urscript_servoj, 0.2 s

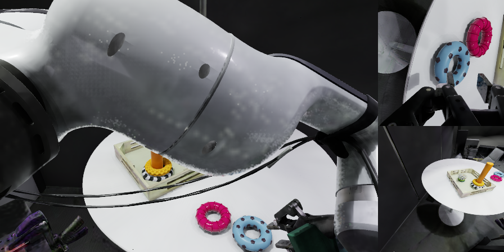R joints -49 60 5 -65 31 94 -46, 551 -361 95, 12 69 -71, 11 70 70, 36. Camera 183 -475 548, 61 63 -49, 72 -70 -1
servoj([-0.8590, 1.0460, 0.0805, -1.1295, 0.5441, 1.6356, -0.7996])
rq_move(151)

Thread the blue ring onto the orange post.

servoj([-0.8668, 1.0965, 0.0790, -1.0807, 0.5729, 1.6632, -0.7481])
